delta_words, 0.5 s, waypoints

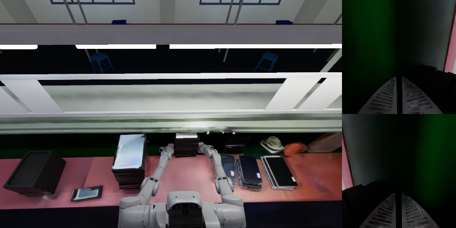R 270 1375 796, -25 69 68, 2 70 -71, 9. L 29 1378 783, 18 69 70, -2 -71 71, 8. Camera 1399, 1 75 66, 100 -1 0

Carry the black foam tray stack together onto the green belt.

R right 12 near 47 cw 1 tipright 1 L left 10 up 3 near 45 ccw 1 tipleft 1 close 1
